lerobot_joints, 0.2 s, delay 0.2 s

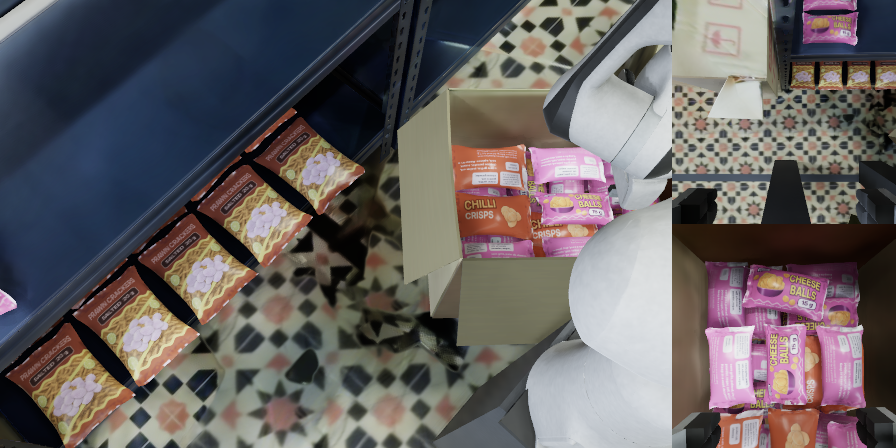R joints -68 63 2 -125 15 187 98, 157 -670 371, -1 1 -100, -71 70 2, 78. L joints 1 -38 0 -159 0 120 45, 329 272 868, 0 1 -100, 0 -100 -1, 78. Camera 139 -9 1316, 26 -28 -93, -73 -69 0
{"right_j1.pos": -67.5, "right_j2.pos": 62.9, "right_j3.pos": 2.1, "right_j4.pos": -125.2, "right_j5.pos": 14.8, "right_j6.pos": 187.4, "right_j7.pos": 98.2, "right_grip.pos": 100, "left_j1.pos": 0.6, "left_j2.pos": -38.3, "left_j3.pos": -0.4, "left_j4.pos": -158.7, "left_j5.pos": 0.2, "left_j6.pos": 120.3, "left_j7.pos": 45.1, "left_grip.pos": 100}

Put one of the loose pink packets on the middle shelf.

{"right_j1.pos": -67.2, "right_j2.pos": 69.6, "right_j3.pos": 2.4, "right_j4.pos": -119.0, "right_j5.pos": 15.7, "right_j6.pos": 188.9, "right_j7.pos": 99.2, "right_grip.pos": 100, "left_j1.pos": 0.6, "left_j2.pos": -38.3, "left_j3.pos": -0.4, "left_j4.pos": -158.7, "left_j5.pos": 0.2, "left_j6.pos": 120.3, "left_j7.pos": 45.1, "left_grip.pos": 100}
